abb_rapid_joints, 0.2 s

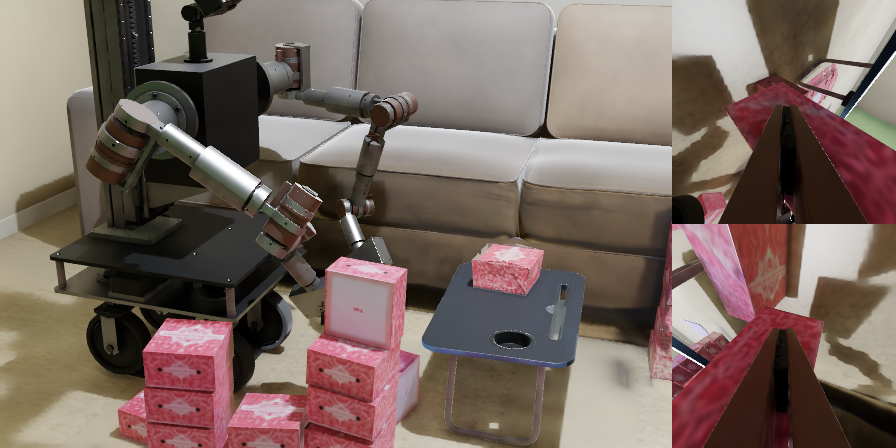R joints -33 87 -15 -87 20 63 -146, 352 -38 218, 46 35 -81, -89 17 -43, 0. L joints 0 95 93 -108 25 69 72, 386 138 222, 55 -53 -65, 70 -14 71, 0. Camera 944 -1739 1142, -32 88 -34, 94 34 0
T_ROB_R: MoveAbsJ [-32.6,86.5,-14.6,-87.0,19.5,63.1,-145.7], vmax, fine, tool0;
T_ROB_R: g_MoveTo 0.0;
T_ROB_L: MoveAbsJ [0.5,95.4,92.8,-108.4,24.8,69.3,72.3], vmax, fine, tool0;
T_ROB_L: g_MoveTo 0.0;

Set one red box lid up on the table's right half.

T_ROB_R: MoveAbsJ [-27.7,84.4,-16.7,-90.2,21.2,62.2,-146.3], vmax, fine, tool0;
T_ROB_L: MoveAbsJ [-1.2,95.9,89.4,-111.2,19.2,71.6,75.8], vmax, fine, tool0;
